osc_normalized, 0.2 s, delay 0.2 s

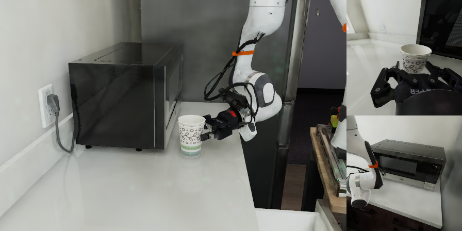R 509 162 73, 72 67 -18, 68 -73 0, 88. Camera 288 1116 466, 28 -91 -32, -96 -29 0

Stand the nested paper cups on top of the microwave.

[0.020, 0.016, -0.003, 0.000, 0.000, 0.000, -1.00]
